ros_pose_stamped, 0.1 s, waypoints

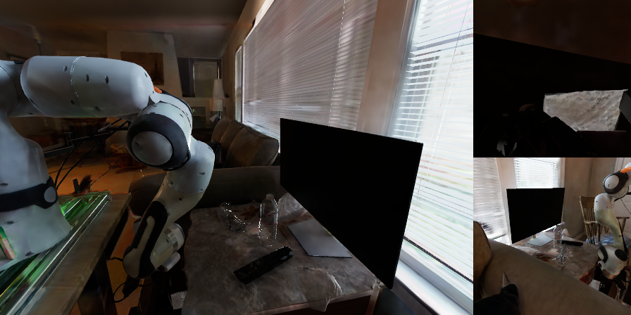R 267 91 -197, 20 -17 -97, -8 98 -19, 77. Camera 359 -484 509, 25 93 -27, 97 -26 1
pose: {position: {x: 0.2668, y: 0.0913, z: -0.1970}, orientation: {x: -0.048, y: 0.990, z: -0.089, w: 0.095}}
gripper: {position: 0.0772}

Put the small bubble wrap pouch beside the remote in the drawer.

pose: {position: {x: 0.2656, y: 0.1027, z: -0.2071}, orientation: {x: -0.026, y: 0.992, z: -0.081, w: 0.092}}
gripper: {position: 0.0617}
